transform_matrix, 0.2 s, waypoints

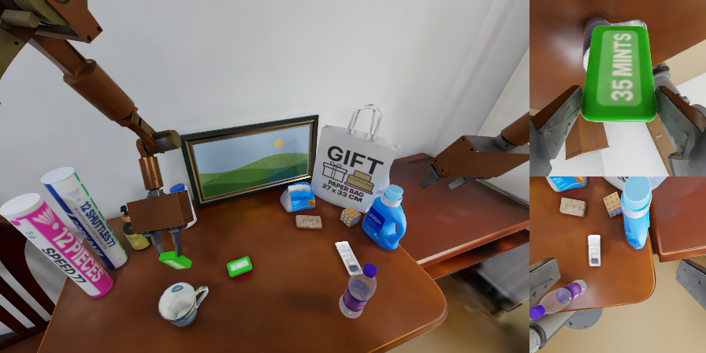R 496 -446 362, 31 16 -94, 13 -98 -13, 84. L 401 251 216, -57 -21 -79, -8 -95 31, 48. Base. Camera 71 2 716, 79 0 -61, 0 -100 0
right matrix: 0.944 0.127 0.306 0.496 0.080 -0.984 0.161 -0.446 0.322 -0.128 -0.938 0.362; gripper: 0.084
left matrix: 0.815 -0.085 -0.573 0.401 -0.246 -0.946 -0.210 0.251 -0.525 0.312 -0.792 0.216; gripper: 0.048
base: 0.000 0.000 0.000

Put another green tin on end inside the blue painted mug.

right matrix: 0.943 0.128 0.307 0.496 0.081 -0.984 0.161 -0.446 0.323 -0.127 -0.938 0.361
left matrix: 0.815 -0.062 -0.577 0.398 -0.223 -0.952 -0.212 0.250 -0.536 0.301 -0.789 0.216; gripper: 0.037
